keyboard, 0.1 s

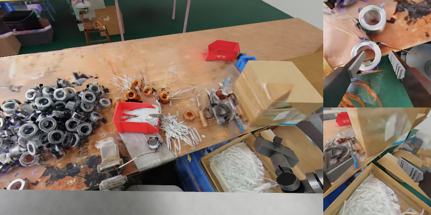R 564 686 342, 40 48 78, 89 0 -46, 78. L -598 745 29, -2 86 52, 100 0 3, 42. Base. Camera 809, 3 80 60, 100 -4 0

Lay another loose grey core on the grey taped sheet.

L> a1 f19 w2 x1
